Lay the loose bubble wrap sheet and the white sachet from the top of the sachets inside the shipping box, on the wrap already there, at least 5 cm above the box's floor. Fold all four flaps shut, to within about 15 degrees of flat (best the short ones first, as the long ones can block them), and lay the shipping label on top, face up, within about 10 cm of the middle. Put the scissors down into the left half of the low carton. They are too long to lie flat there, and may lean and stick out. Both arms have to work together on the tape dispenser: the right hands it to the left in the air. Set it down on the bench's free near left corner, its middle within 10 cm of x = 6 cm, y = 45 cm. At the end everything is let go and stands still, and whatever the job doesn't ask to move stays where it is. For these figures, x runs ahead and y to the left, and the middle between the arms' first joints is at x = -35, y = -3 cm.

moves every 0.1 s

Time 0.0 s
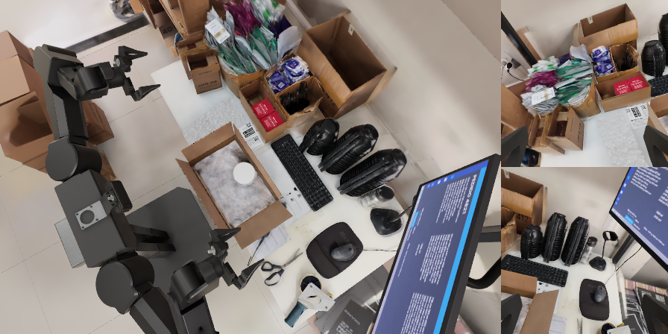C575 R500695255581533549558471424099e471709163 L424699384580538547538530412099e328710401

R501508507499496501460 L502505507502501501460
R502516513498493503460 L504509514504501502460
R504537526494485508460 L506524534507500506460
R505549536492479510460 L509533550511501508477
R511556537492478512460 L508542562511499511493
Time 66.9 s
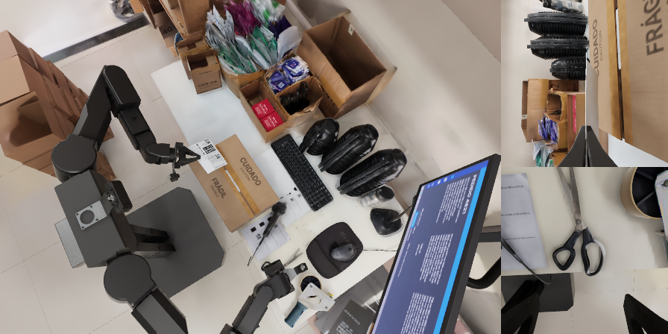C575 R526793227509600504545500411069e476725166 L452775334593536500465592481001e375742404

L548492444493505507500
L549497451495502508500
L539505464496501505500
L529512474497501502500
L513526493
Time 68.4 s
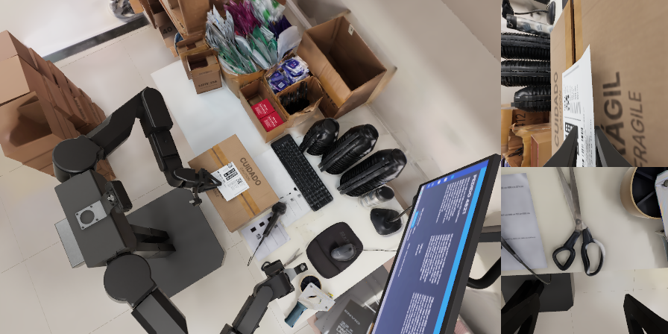C575 R526793227509600504545500411069e476725166 L469793314588546494454585475015e403757390

L500502498
hold
hold
hold
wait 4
R501505501 L498500499
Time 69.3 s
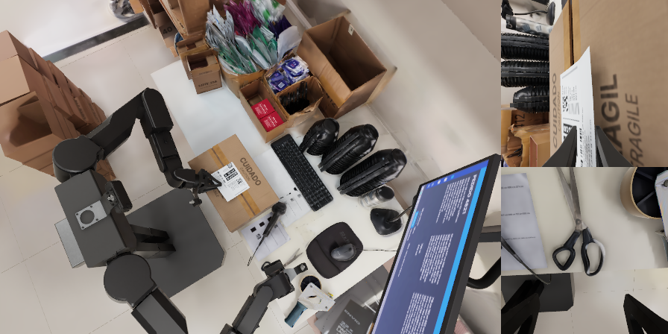C575 R526793227509599505545500411069e476725167 L469794313588546494454585475015e403758390

R502509502 L495500497
R504521502 L488500493
R505533504 L483500489
R503543502498501503500 L478493485
R503544500498502504500 L478486484498502501500
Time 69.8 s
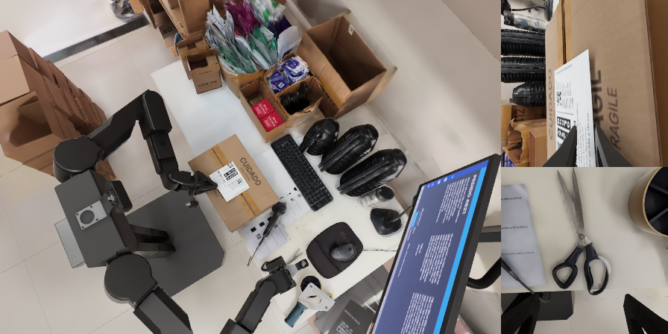C575 R529802231511599506545500411069e480728170 L464794312588547497454585475015e403759389

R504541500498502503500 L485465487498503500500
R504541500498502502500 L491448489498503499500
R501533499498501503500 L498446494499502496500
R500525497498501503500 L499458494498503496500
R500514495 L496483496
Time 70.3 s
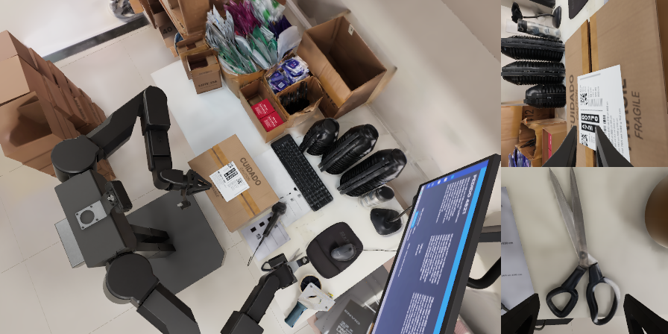C575 R532813233511599506545500411069e483734175 L461779309588548495453584474015e407752390

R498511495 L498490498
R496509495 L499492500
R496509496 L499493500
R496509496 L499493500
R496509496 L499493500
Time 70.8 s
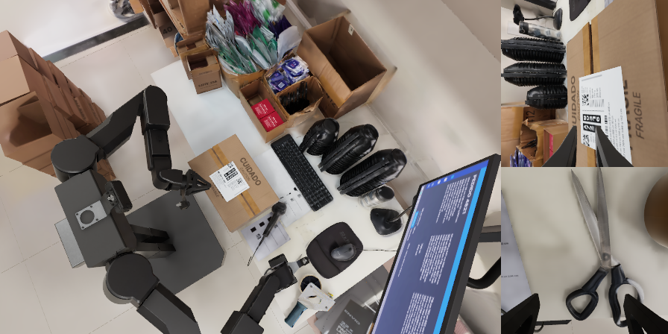C575 R532815232510599505544500410069e483734175 L460778309588547494453584474015e407752390

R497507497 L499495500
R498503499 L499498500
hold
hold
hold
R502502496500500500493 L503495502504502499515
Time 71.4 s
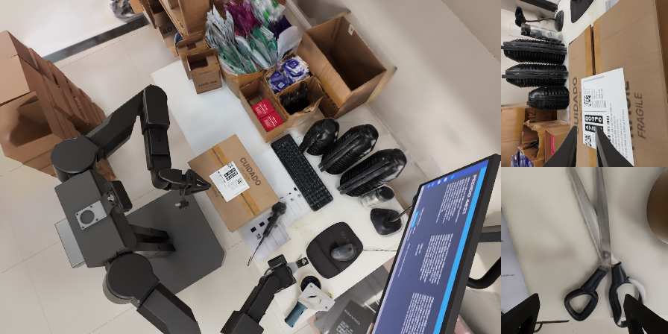C575 R531816231509599505544500410068e483734175 L460777308588547493453585475019e408749390

R505504493500499500493 L506491505508505499515
R509509485499498500495 L514479511516510496508
R513513479499498500500 L519474518523513495500
R511519480 L524470525526513494500
R508522484 L526472526526512494500
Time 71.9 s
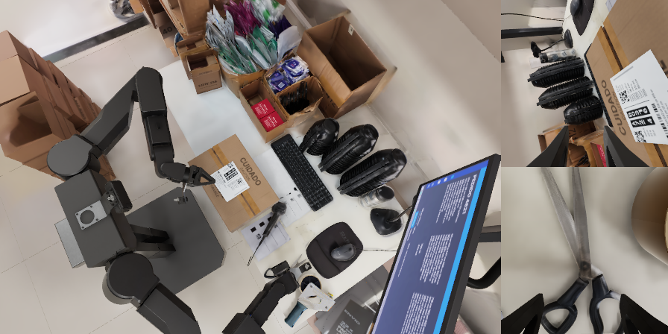C575 R535822226509599505547500412062e483736176 L466765311589544485459590517030e409727394

R502521494 L522481523519507496500
R500517499 L516488518513503497500
R501511500 L509498512506500500500
R501507498 L505502509
R501503498 L505502508
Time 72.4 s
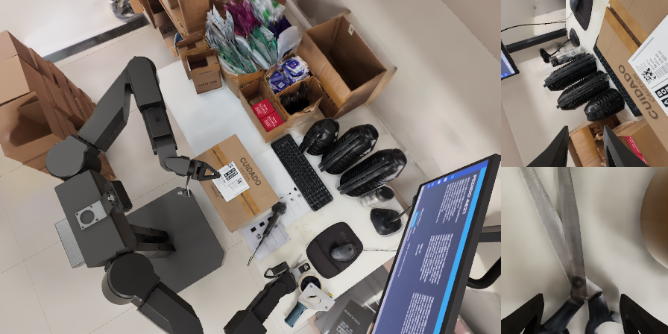C575 R535829225508600505547500412062e484739178 L470760315589543485464587533030e407715394

L504503507
L504503507
L504503507
R500500500500500500460 L503503506
R501500500500500500460 L501502503
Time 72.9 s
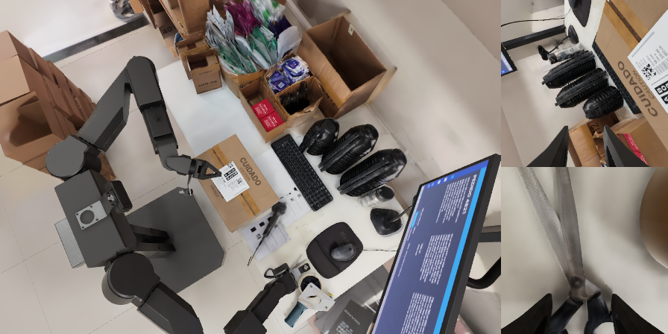C575 R535829225508600505547500412048e484739178 L471760316589543487463587532030e407715394

R501500500500500500460
R500500500500500500472
R500500500500500500476
R500500500500500500476
R500500500500500500476
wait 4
R500490500
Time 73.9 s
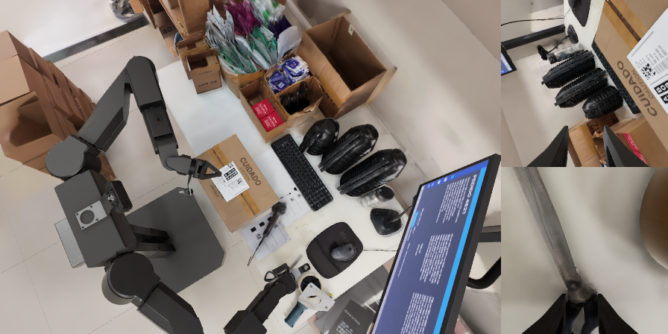C575 R535829225508600504547500412025e484738177 L471760317589543487463587532030e407715394

R500481500
R501456504
R503434507502499498490
R504421520506497497490
R499423530508495499490
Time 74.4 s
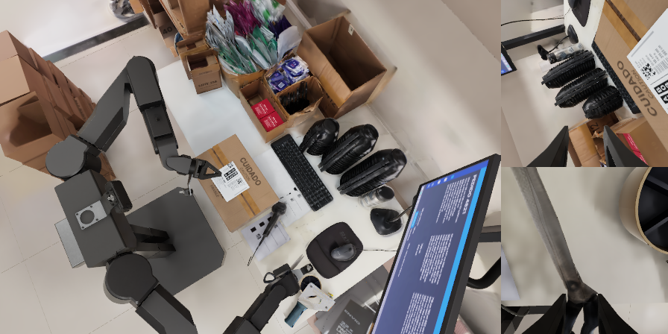C575 R534811225505600503547500411025e482731173 L471760317589543487463587532030e407715394

R493426538508493501490
R493427539508494501490
R491433543509494501490
R490440546509493501490
R484453555509492502490e514485519
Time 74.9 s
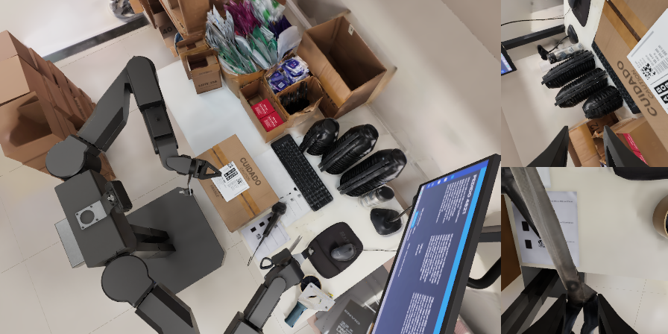C575 R528780244495599516553516416025e484725175 L471760317589543487463587532030e407715394

R482461560509492502490e517483524
R478474562506492501490
R473485565507492503490
R469490569507491504490
R471489569508492503490e520492544
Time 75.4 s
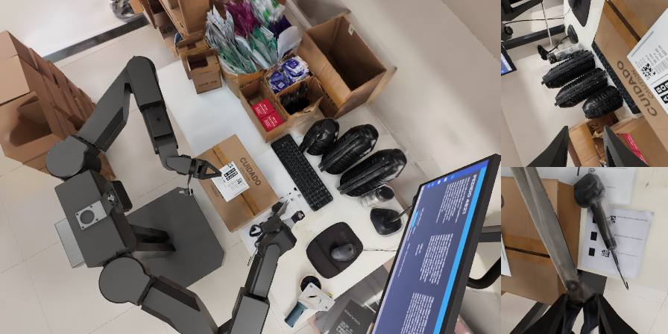C575 R517773275486595527558530425025e493723192 L471760317589543487463587532030e407715394

R471488570509491504490e519490546
R475488565506492502490
R475490567507493504490
R476490568507494504490
R478490565508495504490
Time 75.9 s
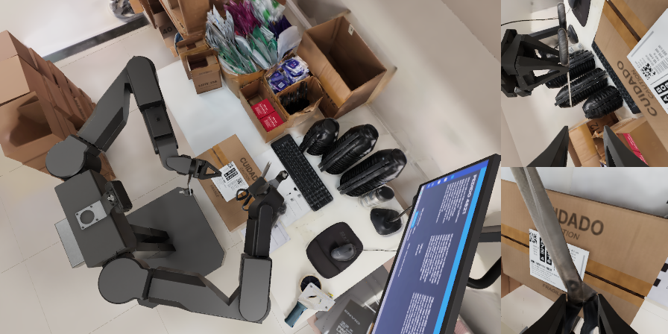C575 R505770306477591534565541436025e501722214 L471760317589543487463587532030e407715394

R476493562507495505490
R484496544505497504490e502504537
R490495530504498503490
R499496511
R504496503
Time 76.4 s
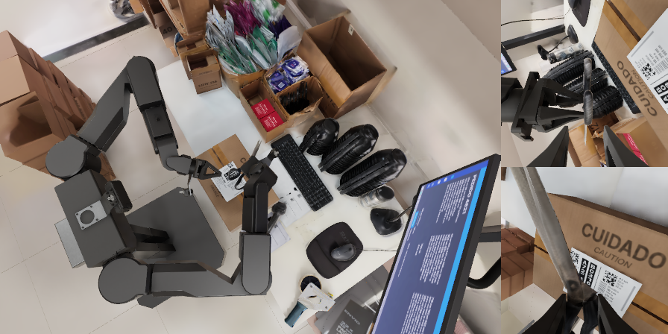C575 R497769326469587539566549443025e502725231 L471760317589543487463587532030e407715394

R502496500
R501496500
R501496500
R501496500
R501496500
R501497500
R501498500
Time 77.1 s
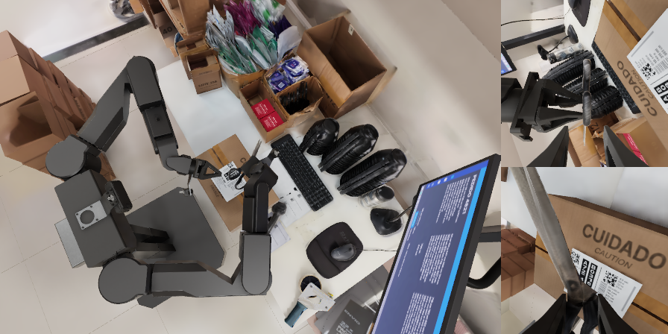C575 R497769326469586540565550443025e502725231 L471760317589543487463587532030e407715394

R500498500
hold
L503502499
L506503499
L515507498
L521511497
L525515494
L526516493
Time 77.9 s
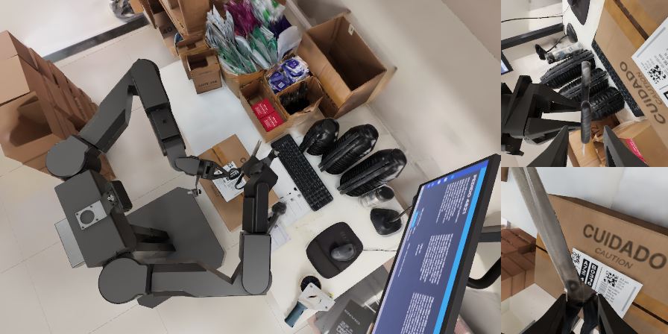C575 R497768326469586540565550443025e502725231 L479764317589543488462587532030e410717392

L527514494
L526514494
L525514494
L524514494
L518511495
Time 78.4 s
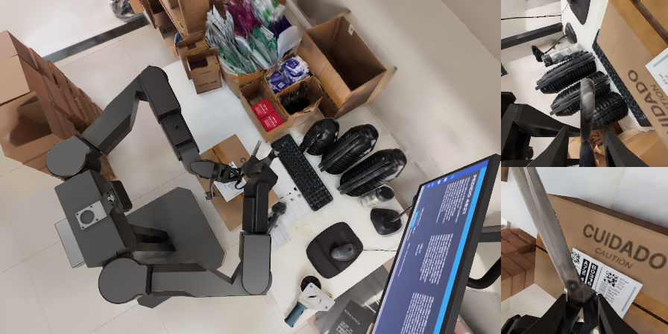C575 R497768326469586540565550443025e502725231 L490769316589543488462587532030e416720388

L512507495
L505504495
L502503495
L500503494500501500470
L500503494500501500470
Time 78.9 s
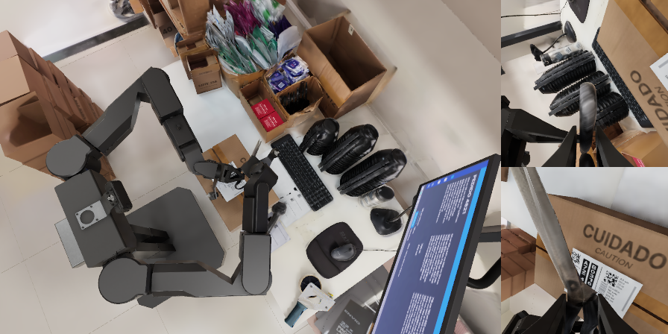C575 R497768326469586540565550443025e502725231 L492770316589543489462587532013e418720387

L500502494500501500484
L500503494500501500491
L500503494500501500491
L500503495500501500491
L499502496
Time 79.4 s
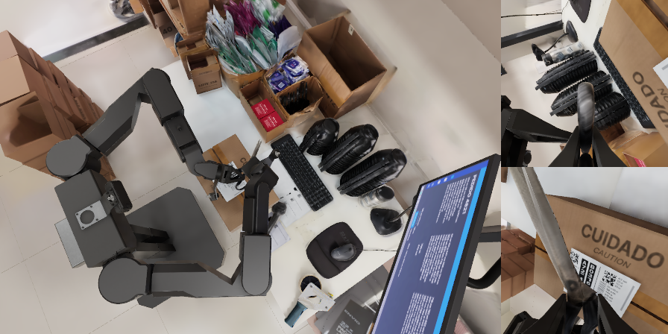C575 R498768325469586540565550442025e502725230 L493770315590542489463587532010e418721386

L498502497
L499502497
L498502497
L499502497
L499501498
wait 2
R500500501500500500531
R500499501500500500531
R499499501500500500527
R500501499499500500508 L503493507
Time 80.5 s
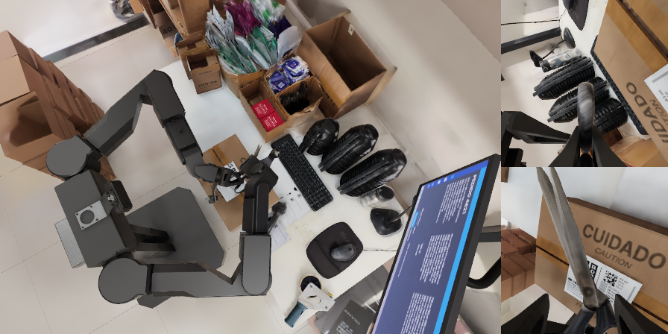C575 R497768326469586540565550443053e502725230 L492773312589544486462586533010e420722385

L503492508
L502494506
L502494505
R503494499 L502495505
R507488497 L502496503
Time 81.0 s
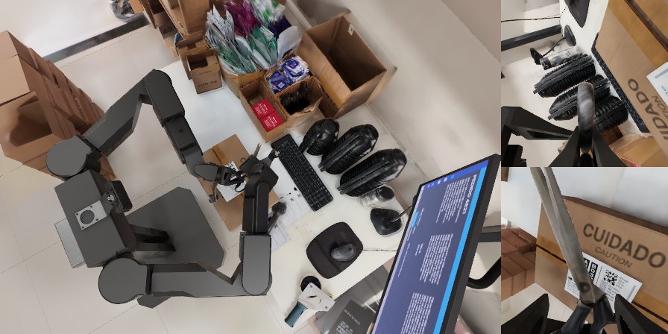C575 R497767325468586539565550443054e502724230 L492772314589544487462587532010e419722386

R516476492501501499500 L501497502
R523470487
R527478472502503494521 L501496506497498499491
R529488459504505490521 L502494510494496498491
R524501447504504488513 L503489523486491497491
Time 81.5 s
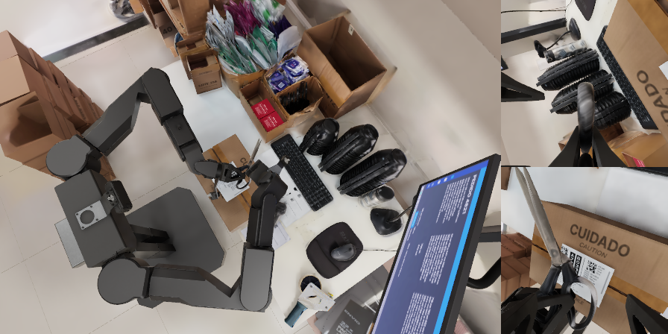C575 R507758314477587543568546443073e501719218 L494768317591539489465590526010e416722388

R518505446504502488500 L503488532480487497491
R514508446504502488500 L502489540476484497491
R514511446504503488500 L502489539476484496491
R513514445503502489500 L503487538475484496491
R513513446503502489500 L504487539475484496491
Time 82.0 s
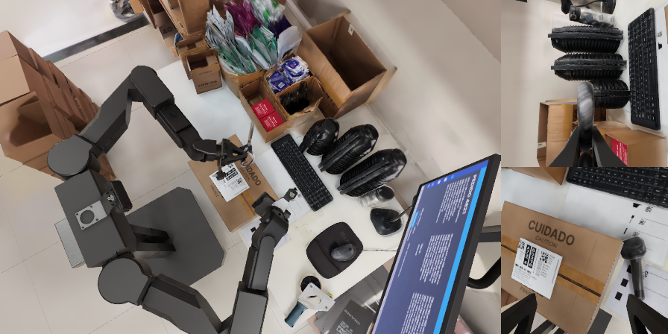C575 R516759292498586551575535444074e494719193 L496758334596529498471594482010e404729396

R513514447503503490500 L505488543476483496491
R512515446502503491500 L506490544476483496491
R512517447502503491500 L506492546475483496491
R512517448502503492500 L505494548475483496491
R511520448501503493500 L505497553476482496491
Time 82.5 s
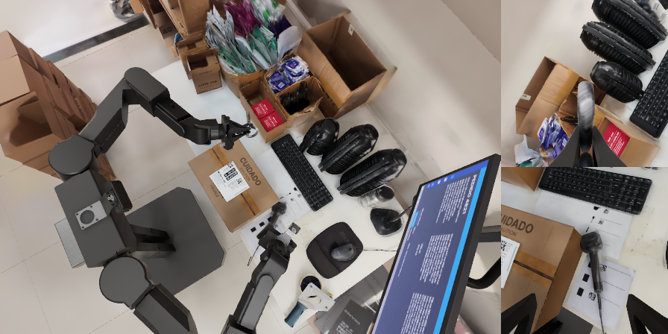C575 R524764266517580558579524443074e479720170 L499748358596522517494575434010e394737400

R512520448501503493500 L505500555476483496491
R512523447500503494500 L506504559476483496491
R515526445500505495500 L505506562476482496491
R515527444500505495500 L505507564476482496491
R514527444499505495500 L505508563475482496491
